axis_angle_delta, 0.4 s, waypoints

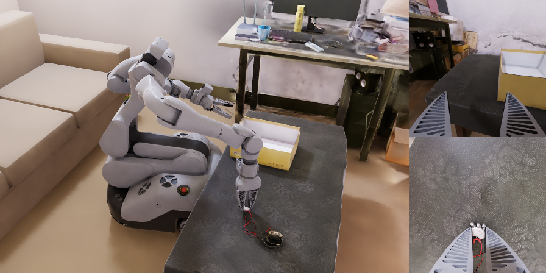R 457 -419 29, 1 -8 -100, 91 41 -2, 27. L 330 264 100, 93 1 -38, 1 -100 0, 119. Base. Camera 444 -1633 1221, -11 82 -56, 99 14 0

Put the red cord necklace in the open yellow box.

right position: 0.5 4.2 8.0; rotation: -0.24 -0.05 -0.97 26.8; gripper: 0.0
left position: 0.0 0.0 0.0
base: 0.0 0.0 0.0
